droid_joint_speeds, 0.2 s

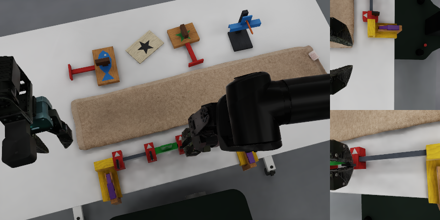R joints -74 -38 92 -120 126 -69 -14, 337 -45 58, 1 26 -96, -100 4 0, 6. L joints -84 51 -96 -78 -5 -62 -82, 388 271 142, -24 0 -97, -3 100 0, 41. Camera 170 50 856, 33 -8 -94, -23 -97 0

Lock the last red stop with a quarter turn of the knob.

[0.27, 0.00, -0.35, 0.02, -0.36, -0.24, 0.46, 1.00, 0.00, 0.00, 0.00, 0.00, 0.00, 0.00, 0.00, 0.56]
